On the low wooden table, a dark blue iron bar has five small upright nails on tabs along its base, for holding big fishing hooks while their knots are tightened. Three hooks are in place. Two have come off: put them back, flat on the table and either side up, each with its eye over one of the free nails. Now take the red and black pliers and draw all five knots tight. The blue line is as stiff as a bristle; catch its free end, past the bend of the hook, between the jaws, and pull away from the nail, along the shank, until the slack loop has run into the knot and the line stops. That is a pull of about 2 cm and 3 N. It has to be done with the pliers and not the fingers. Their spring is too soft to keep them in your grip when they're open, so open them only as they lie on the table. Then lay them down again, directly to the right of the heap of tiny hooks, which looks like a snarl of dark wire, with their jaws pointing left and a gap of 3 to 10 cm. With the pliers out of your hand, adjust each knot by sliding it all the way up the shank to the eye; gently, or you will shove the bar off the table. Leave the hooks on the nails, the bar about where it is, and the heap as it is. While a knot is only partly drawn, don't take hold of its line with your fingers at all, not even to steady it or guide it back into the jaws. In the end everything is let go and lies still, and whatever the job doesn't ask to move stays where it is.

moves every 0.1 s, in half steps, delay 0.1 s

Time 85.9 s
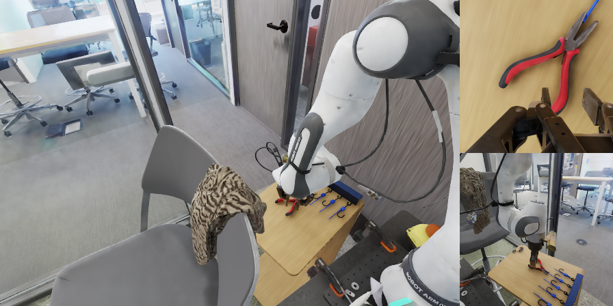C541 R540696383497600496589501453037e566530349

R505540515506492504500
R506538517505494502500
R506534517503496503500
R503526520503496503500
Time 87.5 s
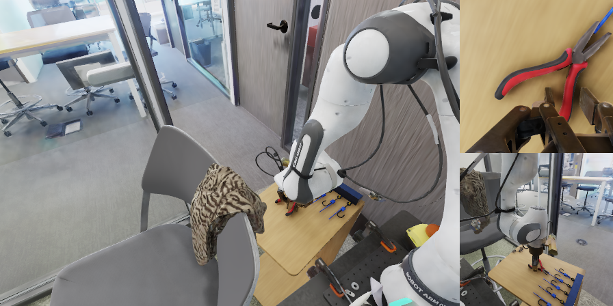C541 R541702385496600498591503458034e566535354

R502494499
R502494499
R502494499
R502494499
R502494499
R504496499
R503496497
R504498494
R504498494
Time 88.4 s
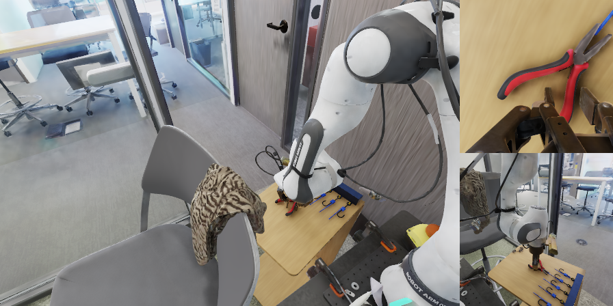C541 R541701386495600499591504458034e566534354

R504500494
R503500497
R503500497
hold
hold
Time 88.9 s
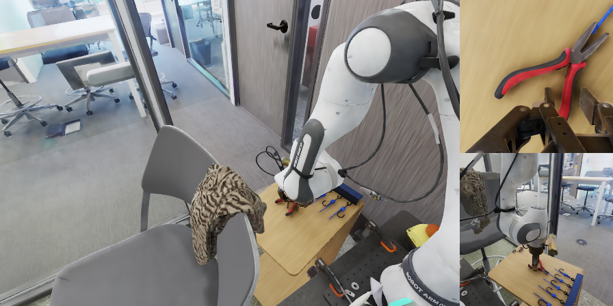C541 R541701385496600499591503458034e567534354

hold
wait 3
R500500500498500501466
R500498500498500501466
R500500500498500501470
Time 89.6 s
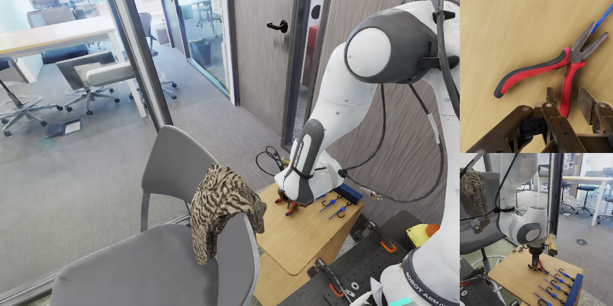C541 R541701385496600499591503458025e566534353

R500500500500500500480
R492498496500500500490
R485498493500500500490
R474496486500500500490
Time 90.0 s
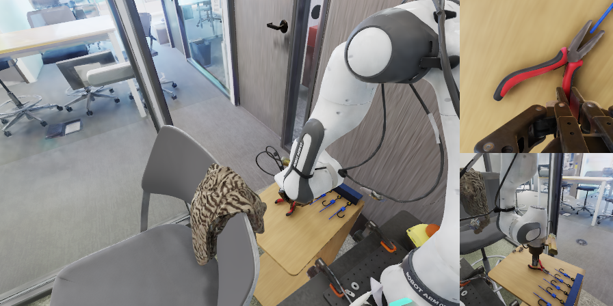C541 R541701385496600498591503459010e566534353

R464492483
R461492497
R460492514500504500490
R465494544500506500490
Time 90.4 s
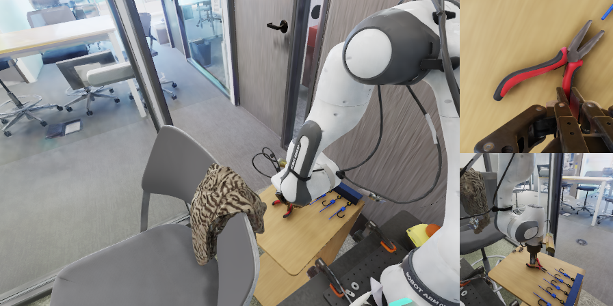C541 R537700383496600498591503460010e565534352

R467498569500508500490
R482502576500508500490
R496506573500508500490
R503512552500506500490
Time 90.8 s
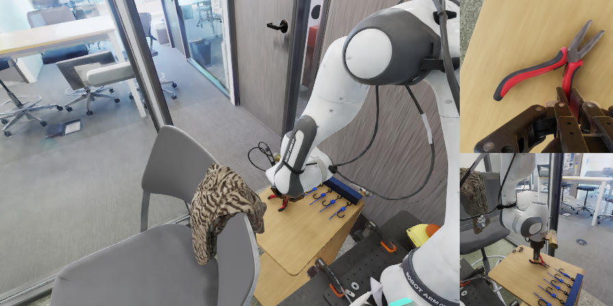C541 R534698390496600498591503458010e564533351

R506516534
R503520520
R498520513
R496520512
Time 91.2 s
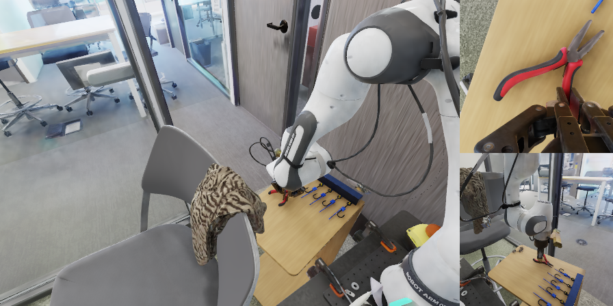C541 R535697394496600499589503455010e565533352

R496520512
R496520512
R496520512
R496518512
R497514510
R498508505
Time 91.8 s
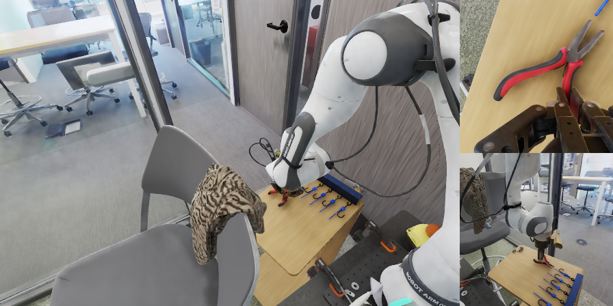C541 R535699395497600498589502455010e565535353

R496502501
R497498499
R497496497
R497496497
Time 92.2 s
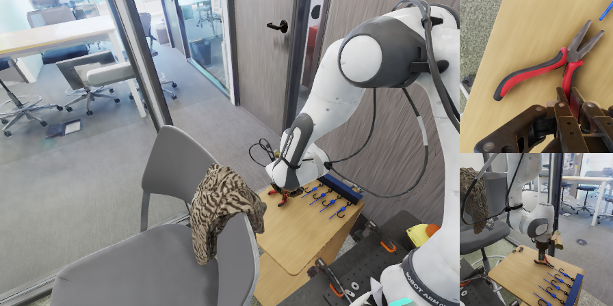C541 R535701396496600498590502456010e565536354

R497496497
R499496496
R499496498
R501496497
R502496499
R502496499
R502496499
R502496499
R502496499
R502496499
R502496499
R501496497
R501496497
R501498497
hold
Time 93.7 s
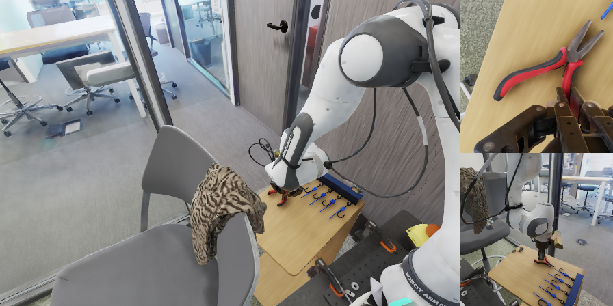C541 R535700396496600498590503456010e565536354

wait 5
R504502501500498500490
R511504502500494500490
R522504507
R527504512
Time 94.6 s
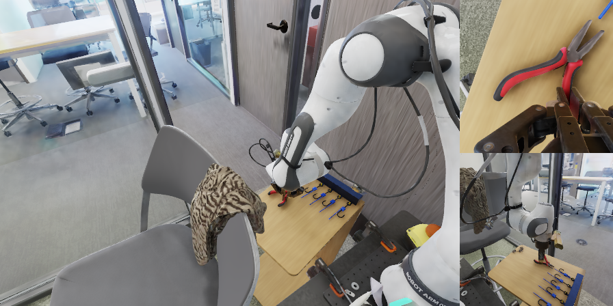C541 R536700396496600498590502457010e565536354

R526504514
R522504514
R513502508
R506502504
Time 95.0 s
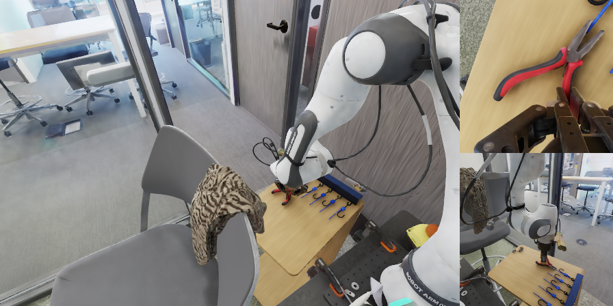C541 R540700397496600498590502457010e567536355

R501502502501498502521
R498502501501498502521
R500494500500498500521
R503486501500498500511
